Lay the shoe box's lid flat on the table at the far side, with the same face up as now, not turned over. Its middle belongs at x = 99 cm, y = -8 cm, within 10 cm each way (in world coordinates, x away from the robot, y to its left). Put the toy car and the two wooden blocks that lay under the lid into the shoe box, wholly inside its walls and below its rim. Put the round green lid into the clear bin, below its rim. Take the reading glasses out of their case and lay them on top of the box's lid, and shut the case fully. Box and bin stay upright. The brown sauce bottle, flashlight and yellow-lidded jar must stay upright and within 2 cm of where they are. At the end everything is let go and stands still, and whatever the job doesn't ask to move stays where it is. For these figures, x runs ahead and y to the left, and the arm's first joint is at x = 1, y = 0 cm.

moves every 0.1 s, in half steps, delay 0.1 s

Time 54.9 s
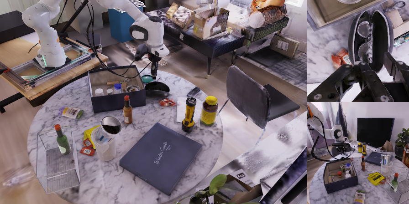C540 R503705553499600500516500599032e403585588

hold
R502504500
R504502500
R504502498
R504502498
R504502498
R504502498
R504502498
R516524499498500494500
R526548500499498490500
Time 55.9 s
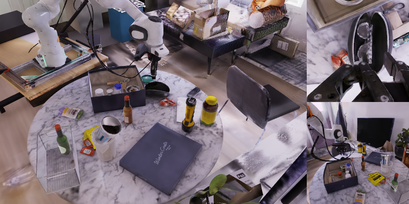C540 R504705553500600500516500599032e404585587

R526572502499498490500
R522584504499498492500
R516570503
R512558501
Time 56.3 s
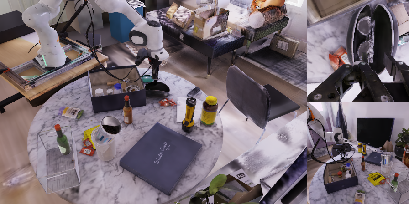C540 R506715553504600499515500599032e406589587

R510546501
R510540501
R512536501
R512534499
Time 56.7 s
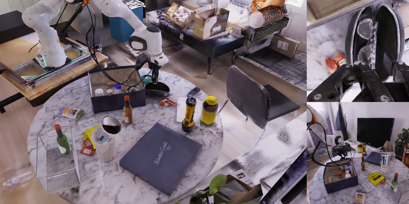C540 R505720553505600499515500599032e407592586

R514530499
R514530499
R516528499
R516528499
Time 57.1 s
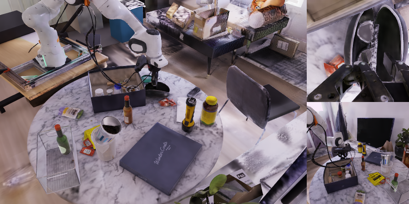C540 R505724553505600499515500599032e408593586

R516524499
R516518499500500500538
R516514499500500500538
R516510499500500498534
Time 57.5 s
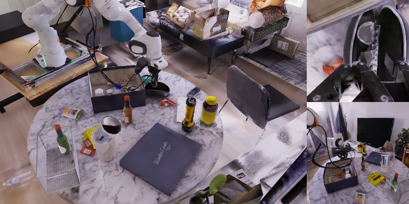C540 R505726553505600499515500599046e409595586

R516508499500500500524
R514508499500500500517
R512508499500500500517
R508508501502500500517
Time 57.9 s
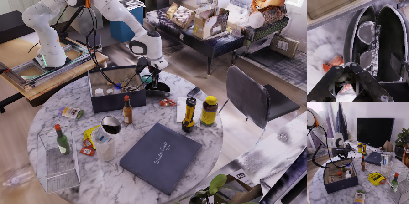C540 R507726553505600499515500599054e409595586

R504508502502500500517
R502508502502500502517
R500508504502500502517
R500508504502500502517
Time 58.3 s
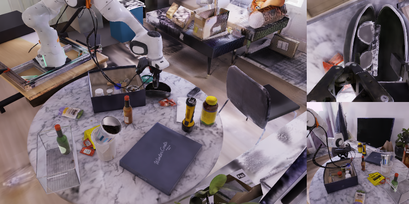C540 R507726553505600499515500599054e409596586

R498508504502500500517
R498508504500498500517
R498508504500498500517
R498508504500498500517
R498508504500498500517
R498508504500500500517
R498508504500500500517
R498508504500500500517
R498508504500500500517
R498508504500500500517
R498508504500500500517
R498508504500500500517
R498508504500500500517
R508494507500496500517
R517480509500494500517
R541480517500486500517
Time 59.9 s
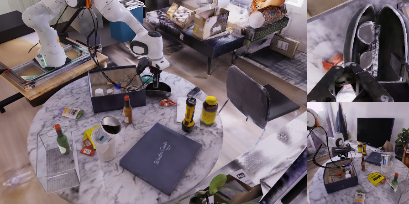C540 R508726553505600499514500599054e410597586

R561480520500480500517
R575482521500478502517
R577486517498478502517
R564490508496482500517
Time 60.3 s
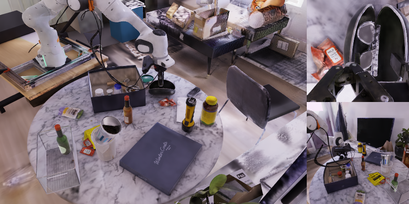C540 R517724558505600502505498600054e412602586

R556492504496484500517
R546492499496486502517
R542490497494486502517
R538488495494488502517
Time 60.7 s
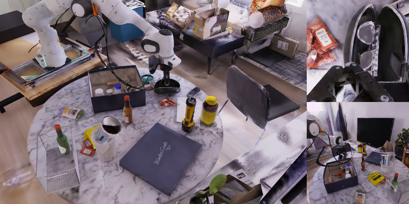C540 R524725560505600503498497600054e415610587

R532488494494490502517
R523486492494492502517
R515492489492494501517
R511496487492496501517
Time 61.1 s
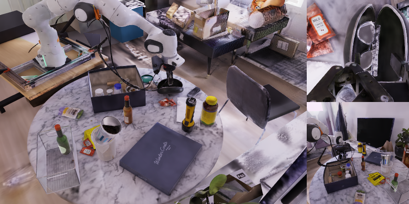C540 R528725561505600504494497600054e416615587

R509502489492496501517
R507506488492496501517
R505506490492496501517
R503506490494496502517
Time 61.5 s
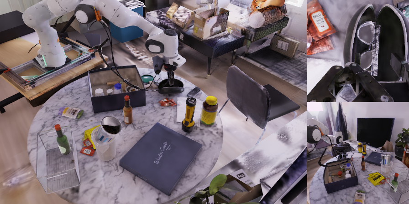C540 R529725561505600503493497600054e417617587

R501506490494496502517
R501506490494498502483
R501506490494498502483
R499506490494498500483
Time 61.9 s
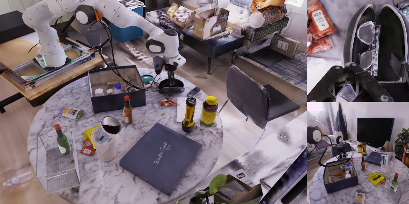C540 R529725561505600503493497600054e417618587

R499506490494498500490
R501502490494498500491
R505492492
R506486494
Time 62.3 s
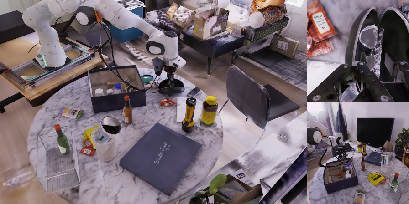C540 R528728560504600501491499600037e417619587

R504486498
R500490500
R496494500
R496496502
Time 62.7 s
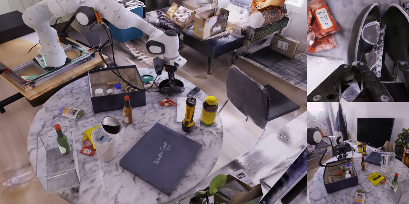C540 R530727560505600501491500600036e417619587

R494496502
R494496502
R494496502
R494498502
R494500502
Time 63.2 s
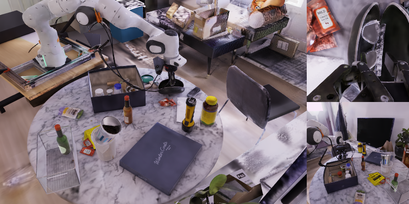C540 R530726560506600501492500600036e417619587

R494500502
R494500502
R496500500
hold
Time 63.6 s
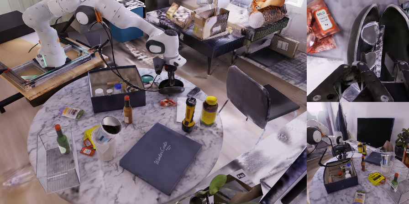C540 R529726560505600501492500600036e417618587

hold
hold
R500476500
R500450500
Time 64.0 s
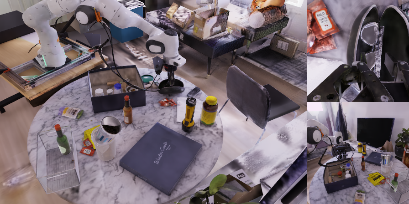C540 R529726560505600501492500600036e417617587

R500426500
R496410500
R490412501502510502500
R486422501504522502500
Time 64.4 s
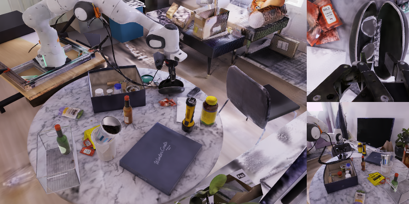C540 R531714559507600500493501600036e416612588

R484452501506534502506
R484480499506544502506
R484500497508550503508
R488510497510552501500
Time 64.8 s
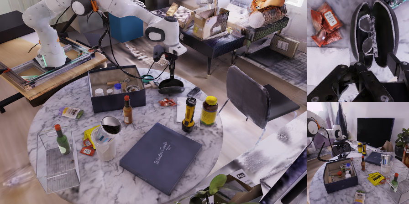C540 R529708559507600500512500599044e414606588

R492510499510554499506
R498506500508554497500
R500502502508554497505
R502500504506554496500
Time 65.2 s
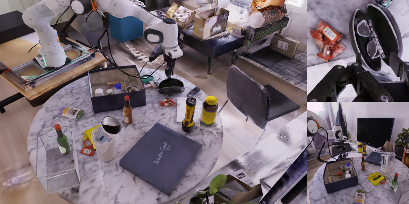C540 R528710558507600501539496592051e414605588

R502500504506554496505
R504502504506554496500
R504502504508554495506
R504502502508554495500
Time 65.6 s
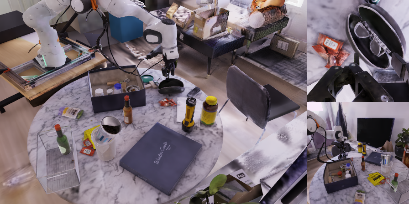C540 R527710557508600502562494578056e414604589

R502502502506554494507
R502502502506554496500
R502502504506554496506
R504500504508554497500
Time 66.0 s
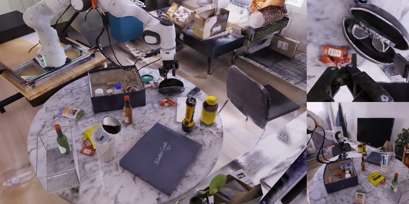C540 R527711556510600502581491558063e414603590

R504500504508554495507
R504500504506554494500
R504502504506554494506
R504502506506552494500
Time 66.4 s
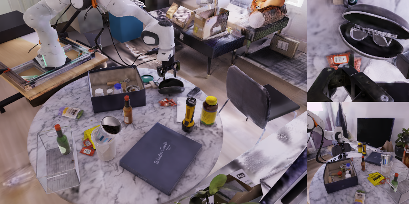C540 R526711555511599501594489533070e414602591

R504502506506548496506
R504500506506542496500
R505498508504528496500
R507498509504516496500
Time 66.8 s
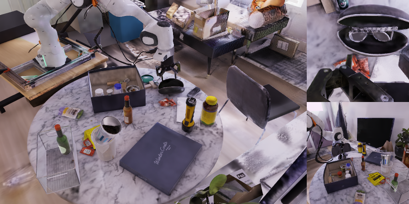C540 R526712555512599500599488511076e414601593

R509498511504508496500
R509498511
R509498511
R509498511
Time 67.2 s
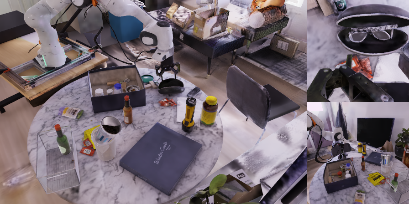C540 R526712555513599501599487508076e414601593

R509498509
R506498506
R504500502
hold
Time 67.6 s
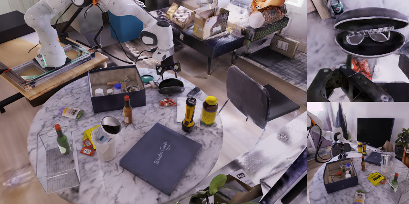C540 R527711556514599501599486506076e414601594

hold
hold
hold
hold
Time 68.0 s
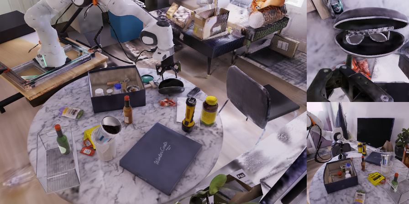C540 R526711556514599501599486507076e414601594

hold
R500526504
R497548510
R495572514
R495586518
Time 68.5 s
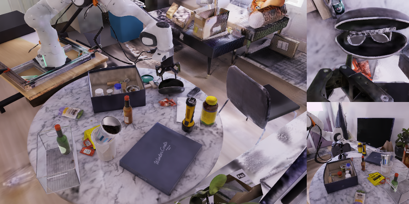C540 R525715556513599501599487507076e415603594

R499590520
R501586520500502498500
R505572514500502496500
R507562511500502494500
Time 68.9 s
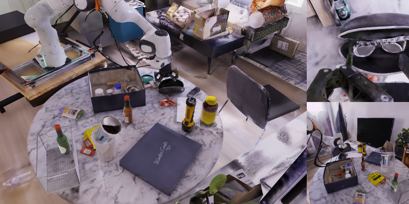C540 R524728558513599501599487507076e416607595

R513546509501502488500
R518536507503500482500
R528522508504500470500
R532510508507500462500
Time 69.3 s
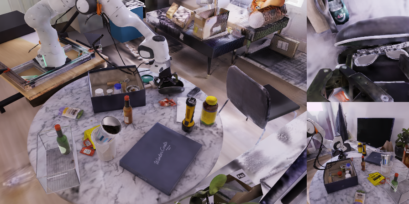C540 R526734559522598500597478507076e417610594

R534500504507502456500
R532494504507504454500
R532488504507504454500
R532484506507506456500
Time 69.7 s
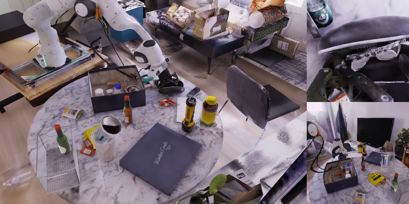C540 R532734559544590501590456505076e416611589

R534486504505506462500
R536488503504504468500
R538492501504504474500
R538492501506504478500
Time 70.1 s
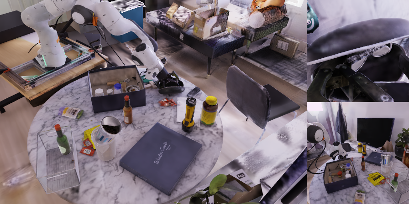C540 R535733560558581500581442504076e414613581

R534494498505504482500
R530496496505504488500
R526498494505502492500
R524496494502502494481
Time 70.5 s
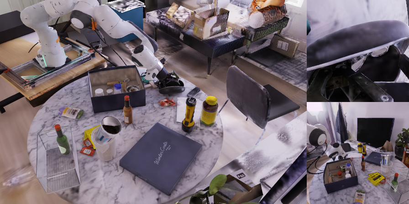C540 R537732560562578500578438502076e413615578

R522492496502502494481
R522488496502502494466
R523486494502502494477
R523482494502502494467
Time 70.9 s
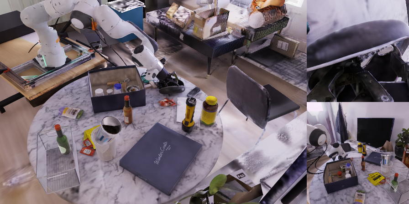C540 R537732561562578500578438502042e413616578

R521480493502502494477
R521478493502502494463
R520476495504500494470
R518478495504500496480
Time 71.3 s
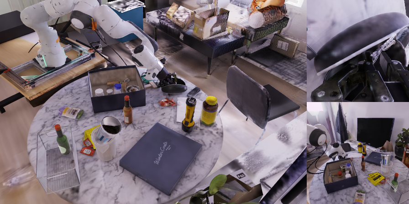C540 R538730560563577499577437502016e413616578

R514486497504500498484
R510494499504500498486
R508500501504500500488
R506500500504500500488
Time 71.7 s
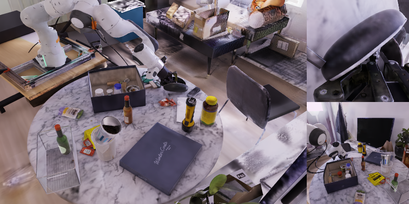C540 R539728560564577499577436502012e413615578

R506502500504500500488
R506502500
R506502500
R506502500
R504502500
R502504500
R502504500
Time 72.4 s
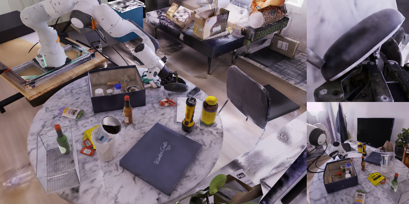C540 R539728560564577500577436501012e413615578

R500504500
R500504500
R500504500
R498488500
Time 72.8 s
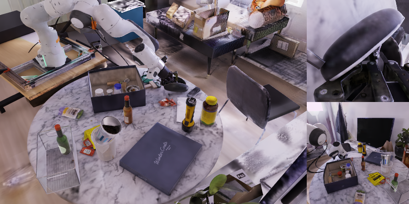C540 R539728560564577501577436501012e413615578

R496470502
R494450502
R492428501
R490398501500498500490
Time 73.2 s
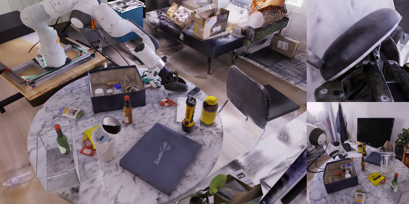C540 R541725559565576500576435501008e412613578

R484376503500498502493
R480354503500500504495
R478340500500502504495
R474348498500502504495
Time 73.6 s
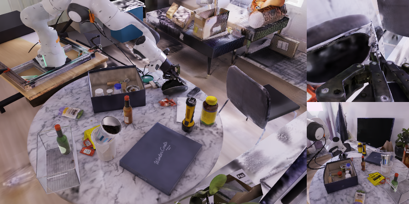C540 R543710560566575503575434502006e410604579

R472362500
R468404500498504504495
R468442500498506504495
R470468500498506504495
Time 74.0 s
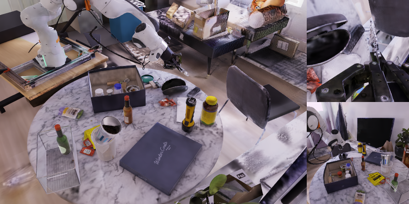C540 R543695560565576503576435502006e407594582

R474480498498504504495
R478478498
R482472497
R486470499
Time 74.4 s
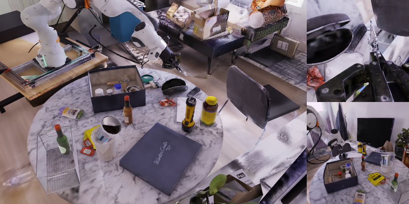C540 R541696560564577502577436501006e406592583

R490474501
R494484504
R496496502
hold
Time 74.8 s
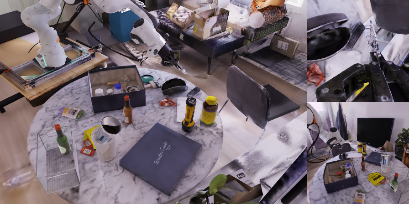C540 R539692560564577501577436501006e405589585

R502508498
R504506498
R506504498
R506502498
